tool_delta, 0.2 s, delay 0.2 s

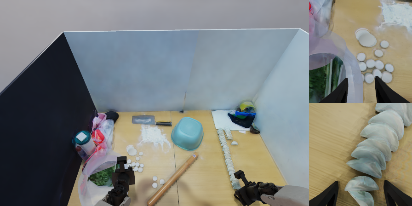R 449 913 205, -11 97 23, 91 1 42, 62. L -151 801 292, -7 64 76, 100 0 9, 35. Base. Camera 927, 0 73 68, 100 0 0

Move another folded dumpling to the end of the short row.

R501501500500500500499 L500500500500500500501 B500500500
